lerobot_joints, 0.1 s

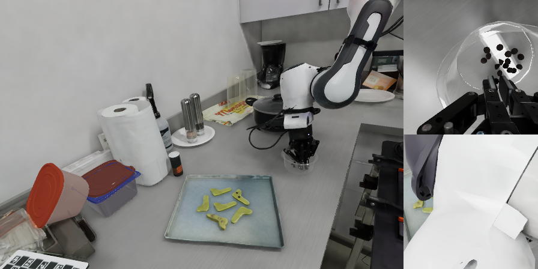R joints -56 35 37 -141 -44 150 -123, 386 -51 18, -19 8 -98, -57 -82 4, 12. Camera 251 594 488, 60 -66 -45, -77 -62 -13
{"j1.pos": -55.7, "j2.pos": 34.8, "j3.pos": 37.3, "j4.pos": -141.2, "j5.pos": -44.2, "j6.pos": 149.6, "j7.pos": -123.3, "grip.pos": 14}

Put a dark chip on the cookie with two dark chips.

{"j1.pos": -55.7, "j2.pos": 34.7, "j3.pos": 37.3, "j4.pos": -141.3, "j5.pos": -44.3, "j6.pos": 149.7, "j7.pos": -123.3, "grip.pos": 0}
